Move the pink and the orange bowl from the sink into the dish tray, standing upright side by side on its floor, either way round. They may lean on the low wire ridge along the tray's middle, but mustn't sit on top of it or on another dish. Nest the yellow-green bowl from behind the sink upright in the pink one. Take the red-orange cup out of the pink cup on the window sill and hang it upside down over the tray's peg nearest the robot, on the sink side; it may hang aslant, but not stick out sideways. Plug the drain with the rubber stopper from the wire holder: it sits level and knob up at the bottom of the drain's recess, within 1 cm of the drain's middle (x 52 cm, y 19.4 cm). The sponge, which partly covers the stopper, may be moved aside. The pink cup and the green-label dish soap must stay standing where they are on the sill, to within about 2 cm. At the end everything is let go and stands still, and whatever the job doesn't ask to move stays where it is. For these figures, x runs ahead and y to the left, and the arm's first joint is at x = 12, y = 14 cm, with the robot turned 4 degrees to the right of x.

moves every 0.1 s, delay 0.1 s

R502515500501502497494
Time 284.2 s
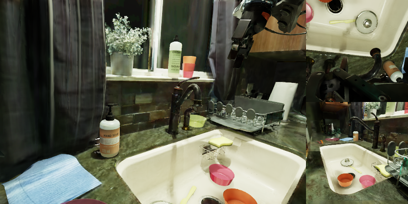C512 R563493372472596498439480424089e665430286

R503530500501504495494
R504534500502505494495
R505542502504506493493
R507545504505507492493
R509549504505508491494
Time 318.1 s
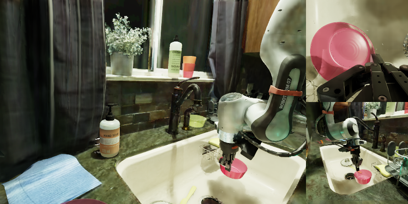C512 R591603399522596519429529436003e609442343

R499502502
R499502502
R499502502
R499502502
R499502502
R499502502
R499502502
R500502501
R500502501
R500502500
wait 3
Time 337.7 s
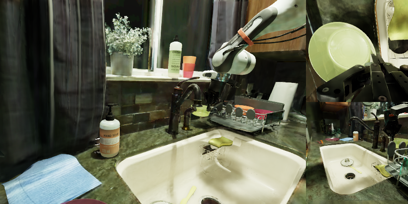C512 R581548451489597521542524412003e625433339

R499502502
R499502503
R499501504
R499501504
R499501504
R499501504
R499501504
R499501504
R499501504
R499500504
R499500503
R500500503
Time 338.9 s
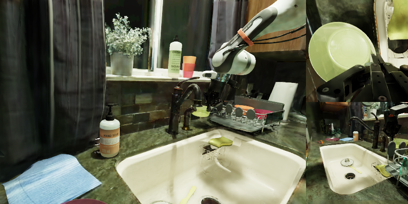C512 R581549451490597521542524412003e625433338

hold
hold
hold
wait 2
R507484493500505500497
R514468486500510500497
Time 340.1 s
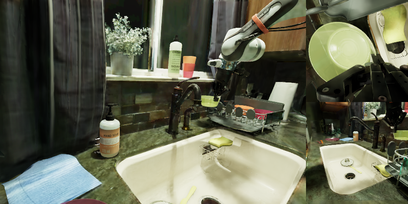C512 R591532451496597525520525405003e633429331

R550469477498523502497
R543480483498519501497
R543488489498518501497
R544492493498518500497
R544494496499518500497
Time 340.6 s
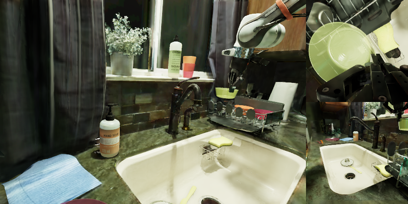C512 R608520449502597525493525403003e642426322

R546496500499517500497
R546497503499517500497
R546498506499517500497
R534498504499513500497
R533500507498513500497
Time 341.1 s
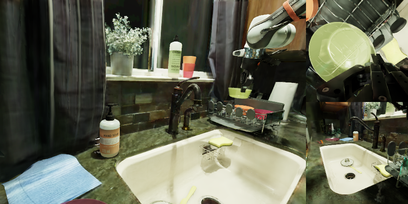C512 R625519451506597525472525407003e644426322

R535503510498513499497
R540505514498515499497
R532505512498512499497
R533505513498512500497
R534505514498513500497
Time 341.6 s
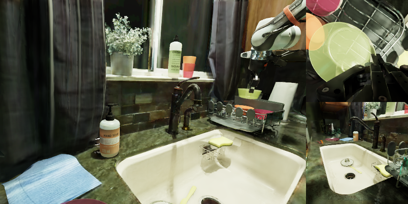C512 R638520455510597524459526412003e644427325

R538505515498515501497
R529505512498512501497
R530505513498513502497
R531505514498514502497
R536506516498516502497
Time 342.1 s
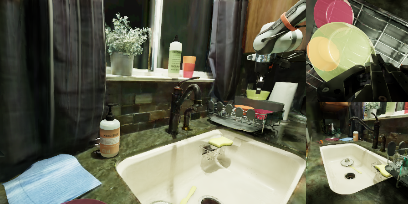C512 R653521461515596522445527420003e642428331

R528505513498512502497
R528511514498512502497
R528516514498512502497
R530520515498513502497
R525530513498510502497
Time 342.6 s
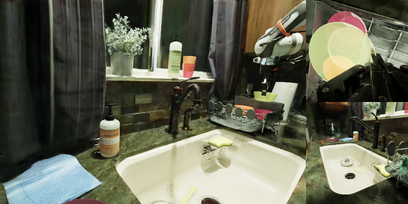C512 R666524466518597519434526430003e640431338

R517538511498506501497
R509539510499503501497
R503538509
R500533507
R498528505
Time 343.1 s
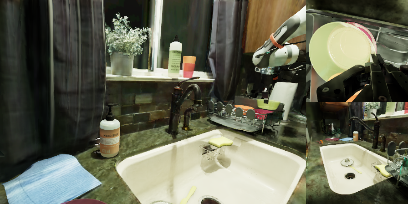C512 R672535468520597515429525434003e638435347

R497522503501499503497
R496518501501499503497
R496516500501499504497
R495514499501499504498
R495514499501498504497
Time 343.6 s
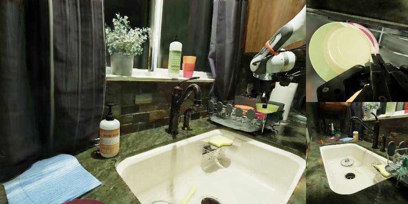C512 R673543470521597515428526435003e636438351

R495514498501498503498
R495515498501498503497
R494513498501498503497
R494510497501498504497
R494507497501498504497
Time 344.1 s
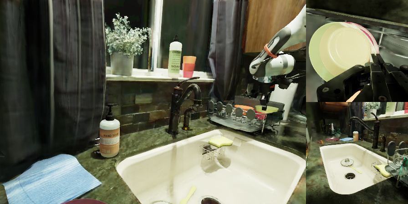C512 R673546470521597515428526435003e636439353

R495505497501498504519
R495504497501498504519
R495504497501498504517
R495504497501498503508
R496502496
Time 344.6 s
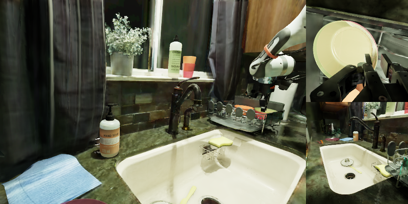C512 R673548470520597515428525435022e636439353

R497500496
R497498497
R498497498
R499497499
hold
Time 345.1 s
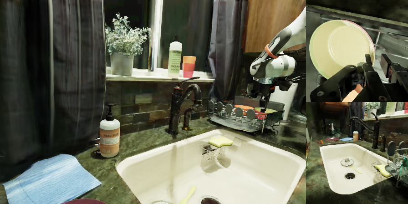C512 R672548470518597516429524434022e636439352

hold
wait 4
R498486498
R495472495
R489452491
R484436485
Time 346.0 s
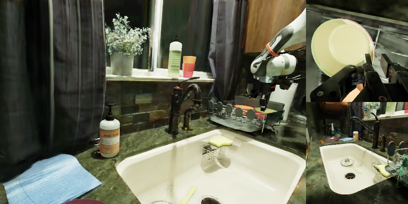C512 R671545470517597517429524434022e637437350

R475441480499502501500
R469452477499504502500
R466467475498505502500
R463485473498506503510
R461496472498506503510
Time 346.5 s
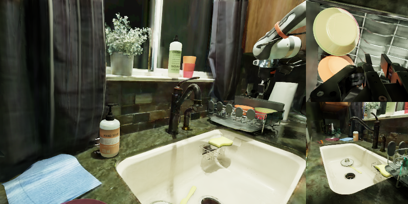C512 R661528466513597518428522434022e640431339

R459502471498506504507
R471502476498506502500
R471501477499506502505
R469500477499506503505
R464500475500506504505
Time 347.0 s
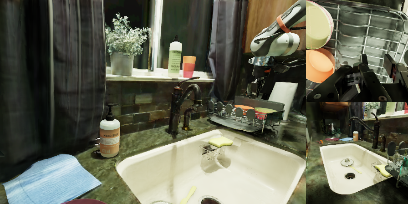C512 R646527458506598517424516437035e641429332

R472500480500505503500
R470500480500505503505
R468501480501506504505
R463502479501506505505
R471502484501505503500
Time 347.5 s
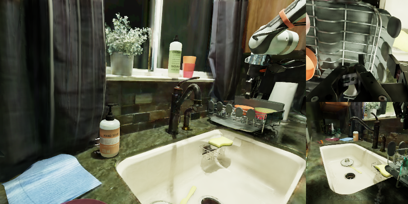C512 R633528451501599516421511439043e643427326

R469504483501506504505
R467507483501506504505
R462510481501506505500
R470508485501505504500
R469512485501506505500
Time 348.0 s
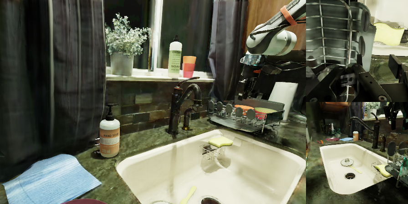C512 R620530444497599517419507442048e643426323

R468515485501506505500
R464519483501506506500
R471515487500505504500
R472519487500505504506
R472523489500505503506
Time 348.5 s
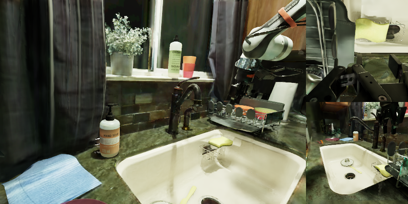C512 R608535439492598517418503444048e643426321

R469529488501505503500
R476525491500505502500
R477530493500505502500
R477534495500505502500
R475540495500504501500
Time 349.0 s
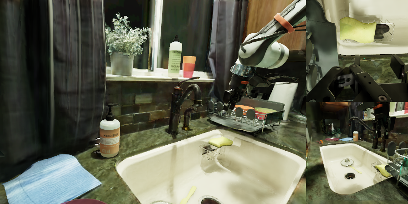C512 R599542434489598518417501445054e641426322

R480533497499504500500
R481536498499504500500
R481539499500504500500
R480544498500504500500
R484536499500503499500
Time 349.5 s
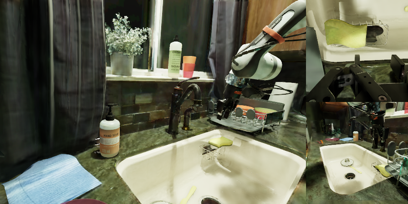C512 R591553431488598518416500446054e635428327

R483538499
R483537500
R483537500
R484535500
R489527501
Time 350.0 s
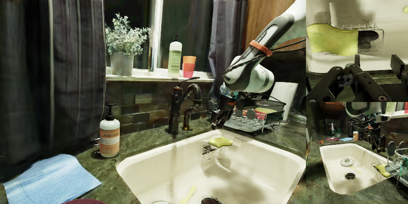C512 R585567428488598518415500447054e627431334

R491523503
R492519504
R491517504
R492516504
R492515505
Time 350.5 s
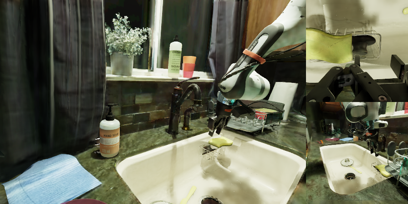C512 R582573427489598518415500447054e623433337

R493514506
R493514506
R493514506
R494512507
R495509508
